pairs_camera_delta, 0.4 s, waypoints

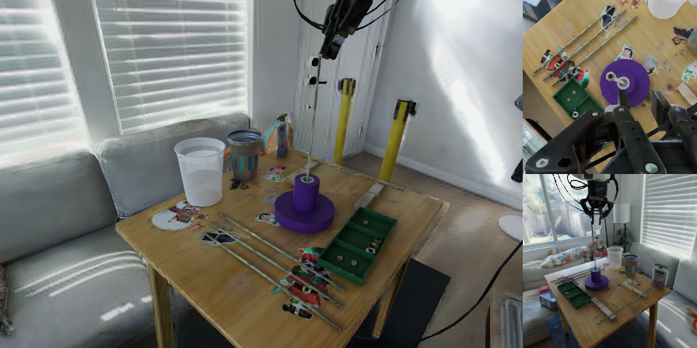R 125 -228 567, -35 90 27, -17 -35 92, 28. Camera 424, 2 -88 -48

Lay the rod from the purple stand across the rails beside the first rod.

position x=+3 y=+59 z=+25 rotation rx=-9.6 ry=-23.9 rz=+18.0 grip=-1
